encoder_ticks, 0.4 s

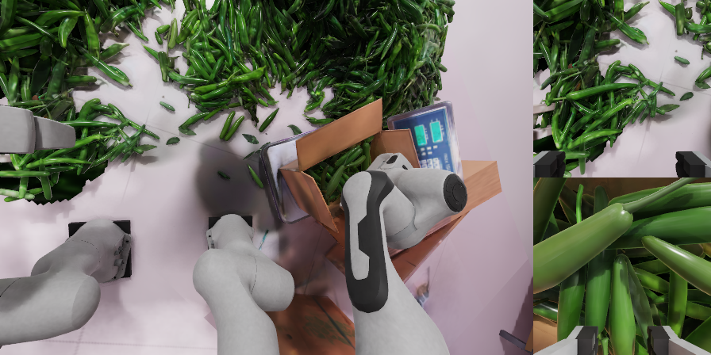R joints -22 -21 -32 -147 -19 127 -44, 233 -560 279, -7 -3 -100, 75 -66 -3, 34. L joints -1 -38 0 -159 -1 120 45, 326 208 310, -2 -1 -100, -2 -100 1, 78. Camera 307 -121 826, -11 -28 -96, 4 -96 27
1800,1809,1687,372,1829,3491,1548,34,2036,1614,2046,239,2041,3412,2562,78

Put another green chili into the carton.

1806,1759,1736,423,1842,3386,1597,36,2036,1614,2046,239,2041,3412,2562,78
